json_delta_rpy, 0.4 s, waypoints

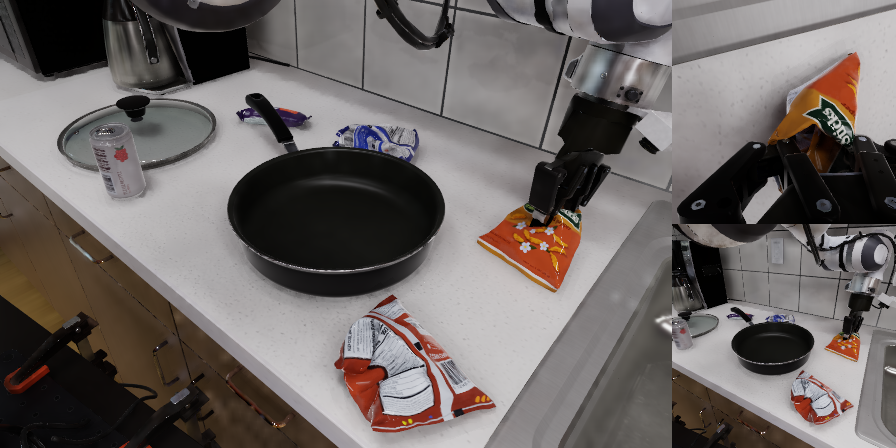R 604 -371 37, -26 9 -96, -90 35 28, 37. Camera 37 -425 423, 67 44 -60, 55 -83 0

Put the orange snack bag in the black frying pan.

{"arm": {"position": {"x": -7.7, "y": 11.6, "z": 76.3}, "rotation": {"roll": 0.4, "pitch": 0.0, "yaw": -0.3}, "grip": 0.43}}
